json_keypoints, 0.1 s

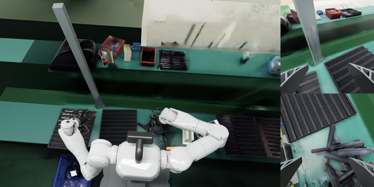R 316 -101 188, 7 37 -92, 94 -33 -6, 89. L 363 412 235, 76 -31 -57, -37 -93 1, 90. Camera -154 2 1423, 52 2 -85, 7 -100 2
{"right": {"points": [307.2, -145.6, 298.9, 264.7, -82.5, 191.2, 367.7, -118.8, 184.8]}, "left": {"points": [271.9, 449.6, 303.4, 342.8, 361.0, 235.9, 383.7, 462.9, 234.4]}}

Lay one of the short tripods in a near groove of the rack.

{"right": {"points": [298.6, -139.8, 270.1, 244.9, -107.4, 154.1, 353.5, -120.4, 151.8]}}
